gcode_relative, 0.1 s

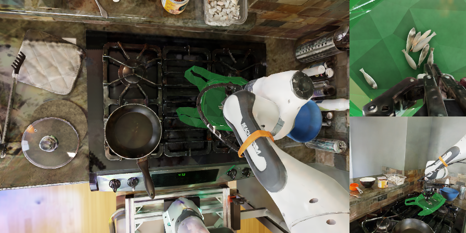R 519 -166 74, 0 0 -100, 69 73 0, 6. Camera 452 209 770, -1 -21 -98, 0 -98 21

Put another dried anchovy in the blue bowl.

G91 G1 X1.9 Y-1.9 Z-0.1 A0.0 B0.0 C0.0 S0.0
